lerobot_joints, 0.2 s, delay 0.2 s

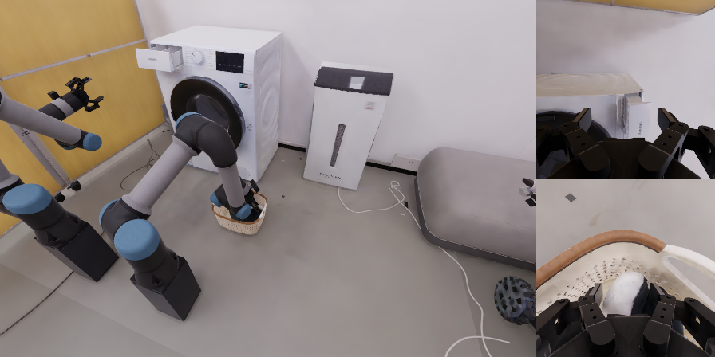R joints -202 -29 113 -193 -110 21, 560 -422 102, 16 -44 -88, -74 -64 19, 62. L joints -178 -81 135 -242 -97 -91, 519 375 710, 99 -8 14, -14 1 99, 85. Camera -239 -771 1142, 69 25 -68, 34 -94 0
{"right_j1.pos": -201.6, "right_j2.pos": -28.5, "right_j3.pos": 112.7, "right_j4.pos": -193.4, "right_j5.pos": -110.4, "right_j6.pos": 21.4, "right_grip.pos": 73, "left_j1.pos": -178.0, "left_j2.pos": -81.3, "left_j3.pos": 135.3, "left_j4.pos": -242.1, "left_j5.pos": -96.8, "left_j6.pos": -90.8, "left_grip.pos": 100}

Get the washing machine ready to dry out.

{"right_j1.pos": -201.9, "right_j2.pos": -28.3, "right_j3.pos": 112.7, "right_j4.pos": -193.7, "right_j5.pos": -110.1, "right_j6.pos": 20.8, "right_grip.pos": 26, "left_j1.pos": -178.0, "left_j2.pos": -81.3, "left_j3.pos": 135.3, "left_j4.pos": -242.1, "left_j5.pos": -96.8, "left_j6.pos": -90.8, "left_grip.pos": 100}
